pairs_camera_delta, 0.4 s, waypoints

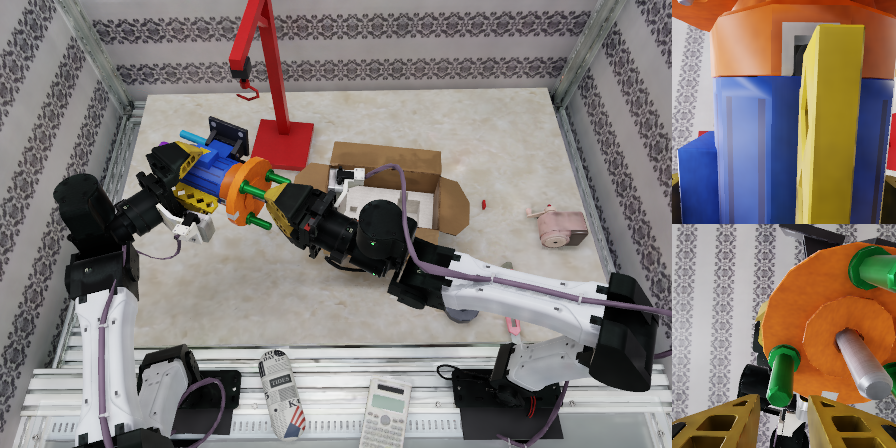R -93 -33 694, -87 -44 22, -2 48 88, 23. L -217 -81 760, 69 -58 44, -1 60 80, 86. Camera 956, -2 -49 -87

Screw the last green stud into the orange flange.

R: position x=+5 y=+4 z=+9 rotation rx=+37.7 ry=+21.6 rz=-10.1 grip=+1 | L: position x=-24 y=-9 z=+15 rotation rx=+0.1 ry=-6.3 rz=-4.9 grip=-40
